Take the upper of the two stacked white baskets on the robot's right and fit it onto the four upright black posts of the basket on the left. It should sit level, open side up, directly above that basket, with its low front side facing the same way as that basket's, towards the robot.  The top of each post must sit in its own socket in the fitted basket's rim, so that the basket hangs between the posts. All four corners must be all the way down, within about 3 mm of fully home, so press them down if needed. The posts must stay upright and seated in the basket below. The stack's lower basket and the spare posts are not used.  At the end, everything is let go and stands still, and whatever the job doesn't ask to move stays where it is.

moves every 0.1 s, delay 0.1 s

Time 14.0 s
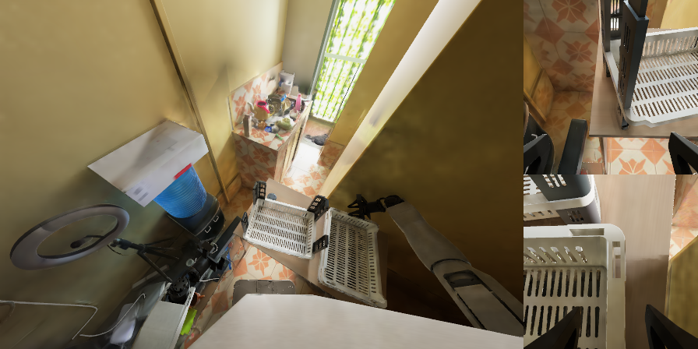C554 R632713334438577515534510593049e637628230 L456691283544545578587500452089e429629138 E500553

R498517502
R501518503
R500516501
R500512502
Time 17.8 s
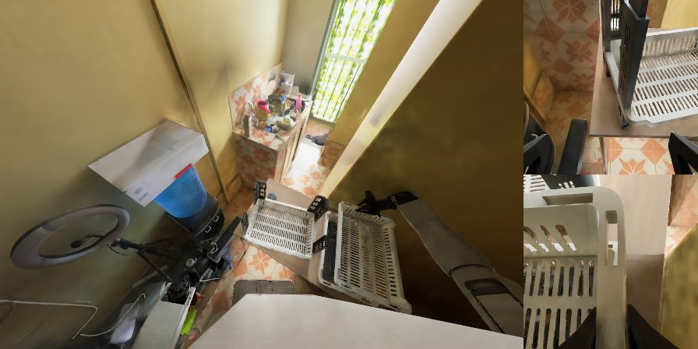C554 R636700332438577514534511593021e643623225 L456691283544545578587500452089e429629138 E500553

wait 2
R501486500
R501474500
R502455501
R503446500499500499490
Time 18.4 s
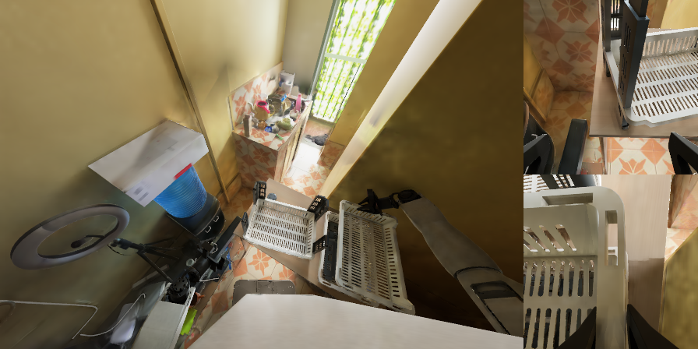C554 R636693332437577514535512593021e645621223 L456691283544545578587500452089e429629138 E500553

R500440501499502500490
R500441502500503499490
R495447504500509499490
R492455504499514499490
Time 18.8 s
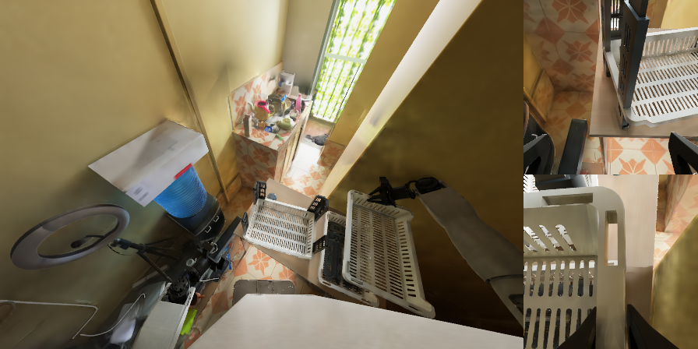C554 R636669334438577517540512591021e653613219 L456691283544545578587500452089e429629138 E500553

R487471503499517500490
R485485500499517500490
R482497498499518500490
R479504496499518501490
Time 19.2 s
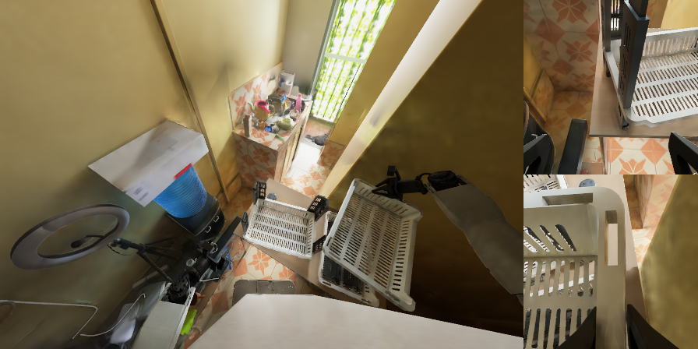C554 R634656337446578532562511578021e655611211 L456691283544545578587500452089e429629138 E500553

R478505494499518502490
R477504493500518502490
R474503491500518502490e477528476
R472503490500518502490e472530477
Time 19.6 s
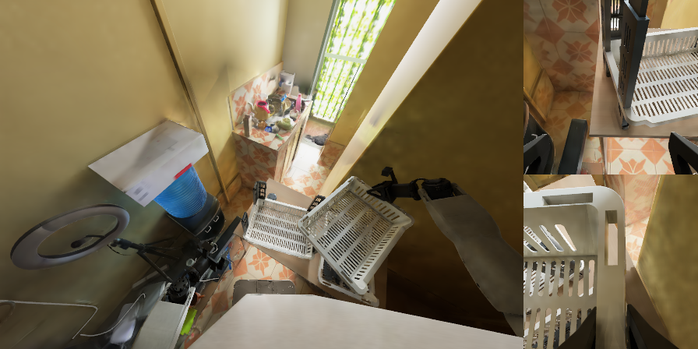C554 R628656336457578546581511557021e648620203 L456691283544545578587500452089e429629138 E500553

R470502488500517502490
R471501489501518502490
R467501486501518502490
R469498484500520500490e511485479
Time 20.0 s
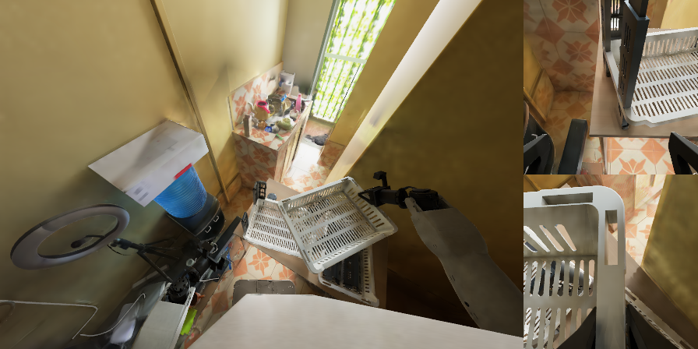C554 R618658332468577555593514535021e641627195 L456691283544545578587500452089e429629138 E500553

R465498481500523499490e498498479
R454499477500525501490e481515479
R448500474500526502490e463531478
R445500473500528502490e447543479
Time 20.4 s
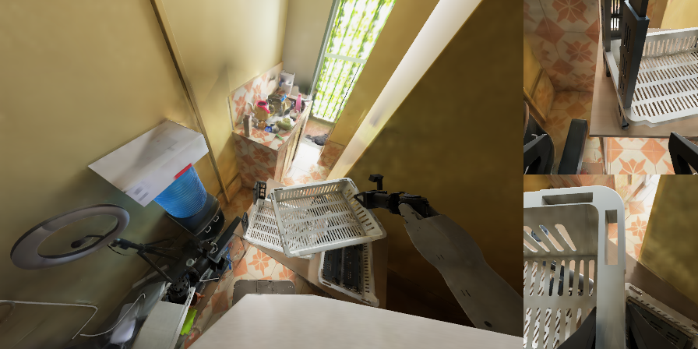C554 R612657329482578561598511516021e642626190 L456691283544545578587500452089e429629138 E500553

R452499477500522503490e457534484
R454498479500520503490e459531488
R459496483501517503490e466524492
R467495490502513502490e477516496
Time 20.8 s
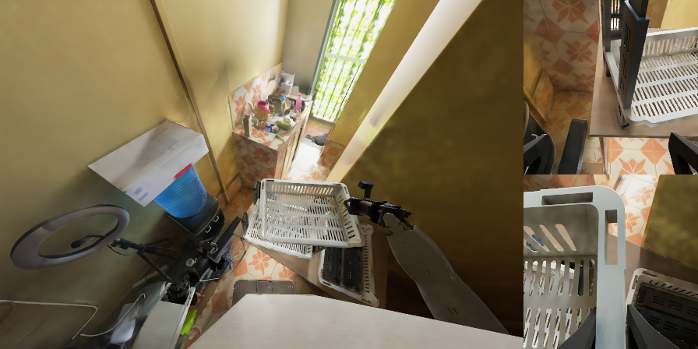C554 R598659321497579562599510491021e631635185 L456691283544545578587500452089e429629138 E500553

R476494496503509502490
R488493500503507501490
R493492502503506501490e507496505
R490494501503505501490e514492507
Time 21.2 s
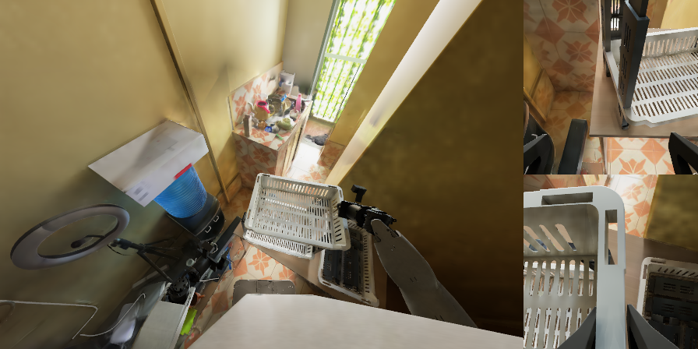C554 R590659317504578562597512479021e624639184 L456691283544545578587500452089e429629138 E500553

R491494500502503500490
R498493502502504499490
R492494501502504501490e459524494
R490494500502504501490e439533489
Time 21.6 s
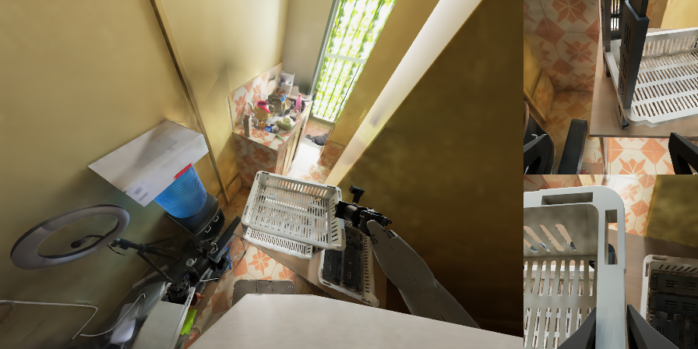C554 R588659317506578562597511476021e624639185 L456691283544545578587500452089e429629138 E500553

R491496500502504501490e443529490
R493497500502504502490e461519493
R495497500502503502490e481509497
R498496501
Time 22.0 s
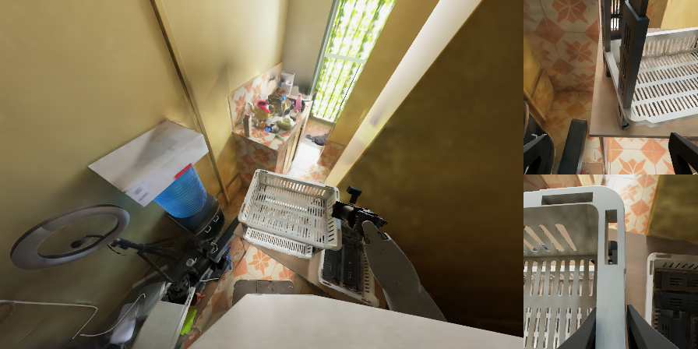C554 R585659316507578562596512474021e610647183 L456691283544545578587500452089e429629138 E500553

R501495502
R501496502
R501496502
R500497501
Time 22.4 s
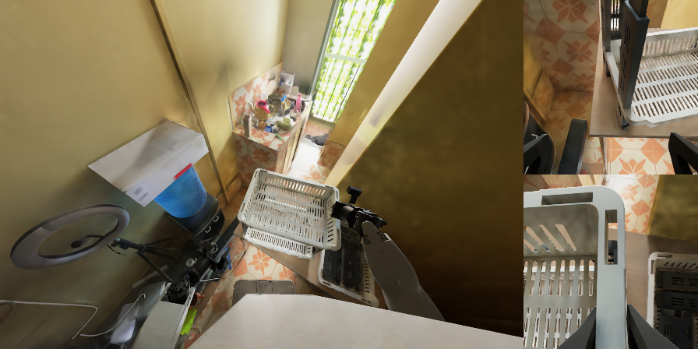C554 R585659316507578563596513473021e609647182 L456691283544545578587500452089e429629138 E500553

R500497501
hold
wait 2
R500509501
R499517502
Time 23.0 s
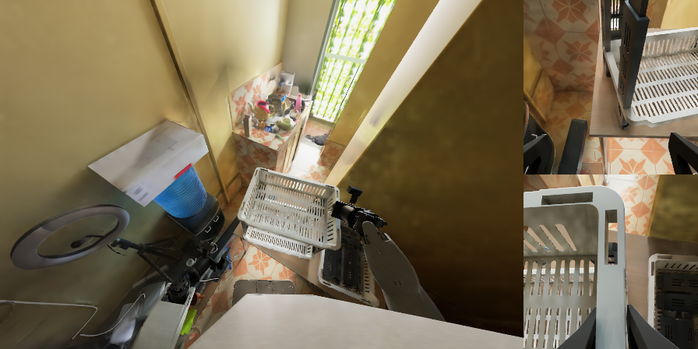C554 R585658317507577564595513473021e610647182 L456691283544545578587500452089e429629138 E500553

R499528501499499499490e515492498
R499531499e517491498
R501522498
R504517499
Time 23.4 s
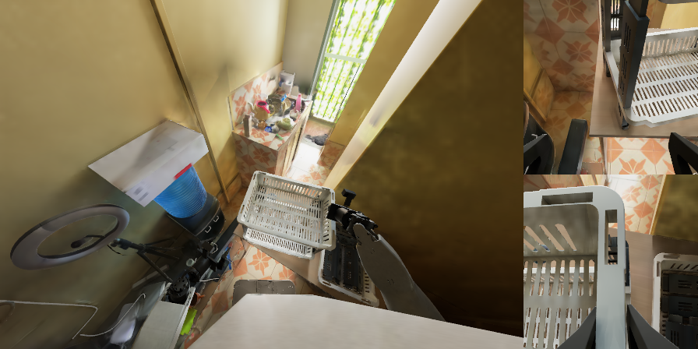C554 R584667317507577564596513474021e614645182 L456691283544545578587500452089e429629138 E500553

R501515500
R499516499
R500515498
R500512499
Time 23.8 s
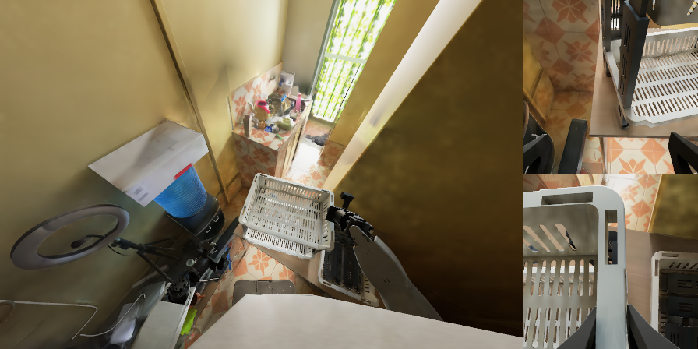C554 R584672318507577564596513474021e615644181 L456691283544545578587500452089e429629138 E500553

R501510499
R501509499
R499509499
R499510498
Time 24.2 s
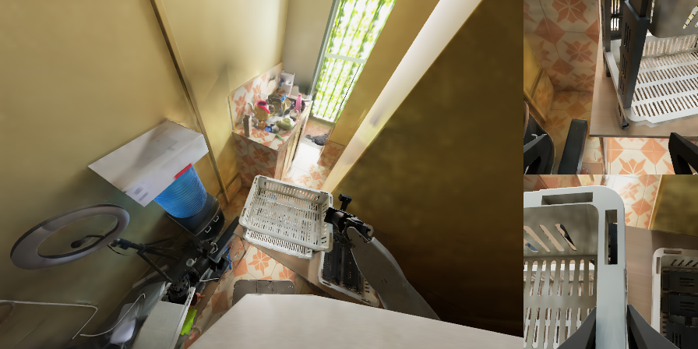C554 R584676317507577564596513474021e615644181 L456691283544545578587500452089e429629138 E500553

R500508499
R500505499
R500502499
hold
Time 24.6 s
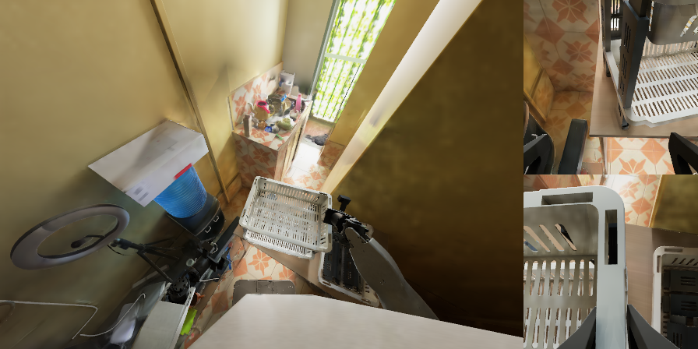C554 R584678317507577563596513474021e615644180 L456691283544545578587500452089e429629138 E500553

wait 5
R500504500499500498490
R500507500
R502504501
R501503502
R501504502
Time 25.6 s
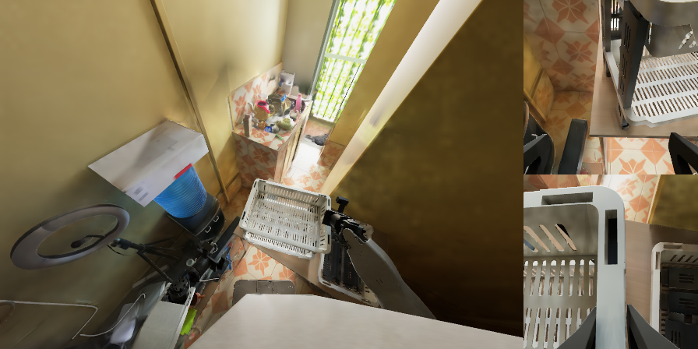C554 R584680316508578562596511474021e615644180 L456691283544545578587500452089e429629138 E500553

R501504502
R500504501
R500504501
R500504501e492504499
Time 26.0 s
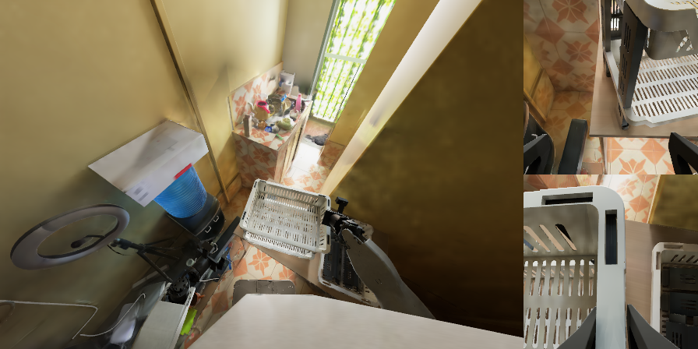C554 R584682317509577563596511473021e615644180 L456691283544545578587500452089e429629138 E500553

R500503501e490505499
R501502500
hold
hold
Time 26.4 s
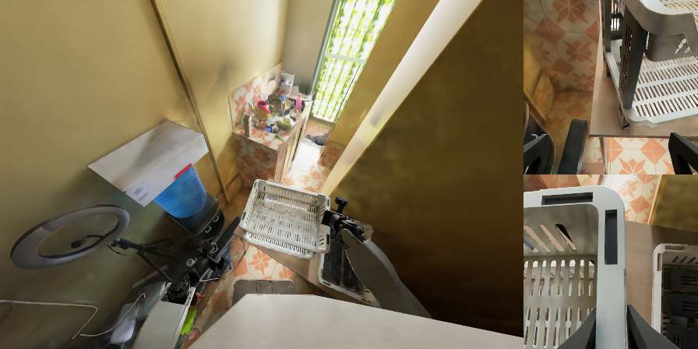C554 R584683317508577563596511474021e613645180 L456691283544545578587500452089e429629138 E500553

R502501499
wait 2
R501500500500501499529
R501500500500501499529
R500491500500501500530
R501482499499500499510
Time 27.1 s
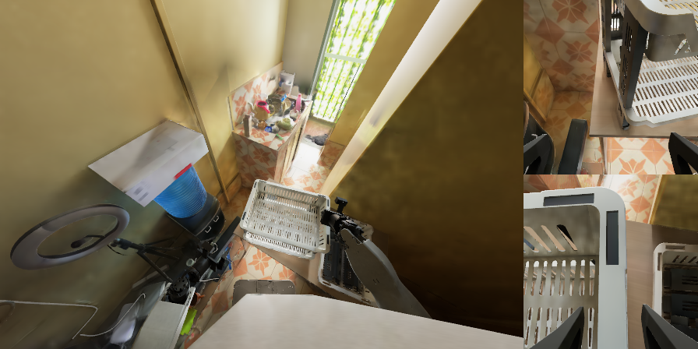C554 R584682317509577563596511473047e613645180 L456691283544545578587500452089e429629138 E500553

R508471494500500500521
R516465488500500500519
R520468485500500499529
R514476484499499500520
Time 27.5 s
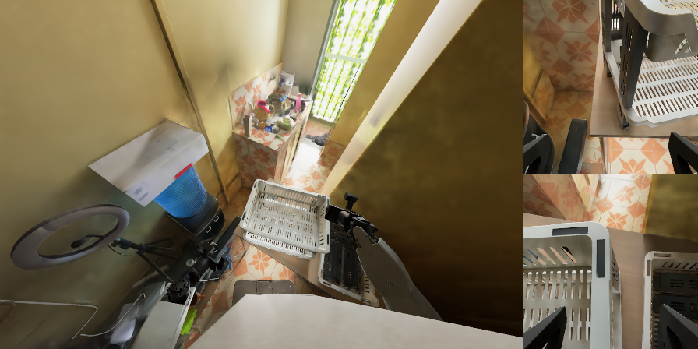C554 R589669316509576564595511472075e613644178 L456691283544545578587500452089e429629138 E500553

R506488490499499500510
R500498495e506496498
R499503498
R500502498
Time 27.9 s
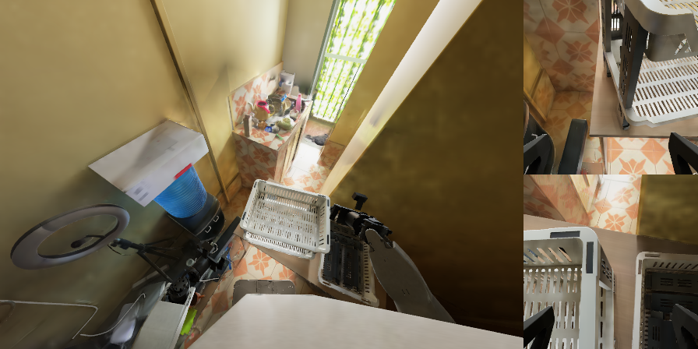C554 R592664313509576564596511473089e616642176 L456691283544545578587500452089e429629138 E500553

R500502499
R499502499
R500502499
hold
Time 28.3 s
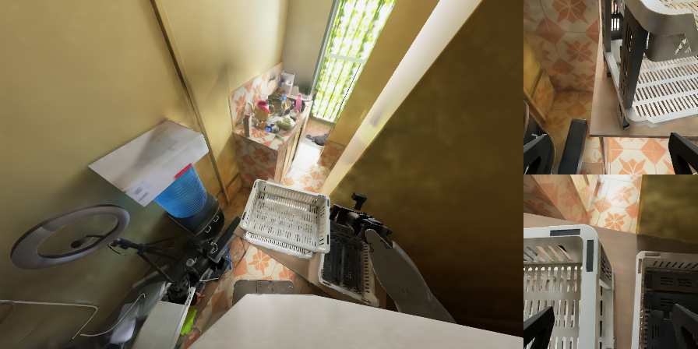C554 R592664313509577564596511473089e617641176 L456691283544545578587500452089e429629138 E500553

hold
hold
hold
hold
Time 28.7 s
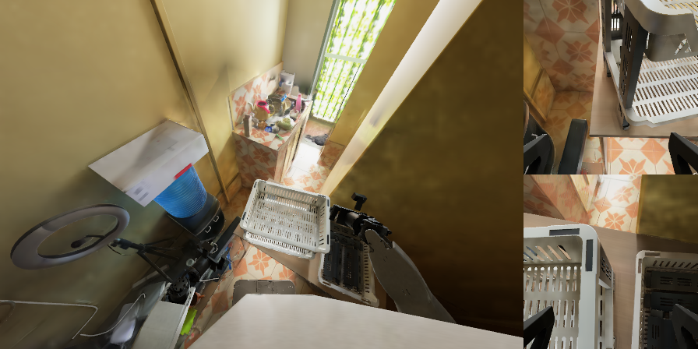C554 R592664313509577564596511473089e617641176 L456691283544545578587500452089e429629138 E500553

hold
hold
hold
hold
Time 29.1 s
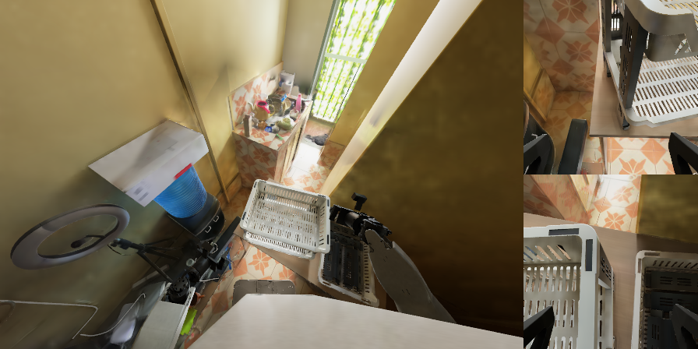C554 R592665312509577564596511473089e617641176 L456691283544545578587500452089e429629138 E500553

hold
hold
hold
hold
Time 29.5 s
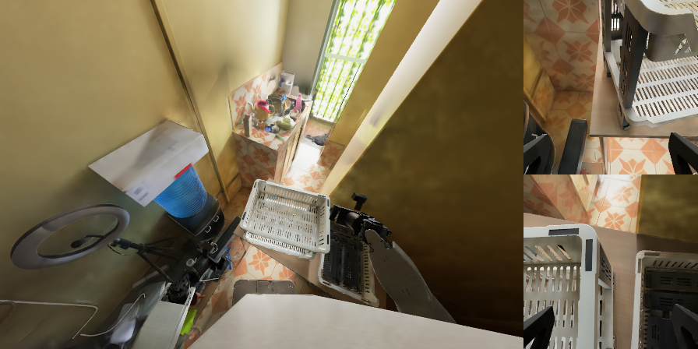C554 R592665312509577564596511473089e617641176 L456691283544545578587500452089e429629138 E500553

done
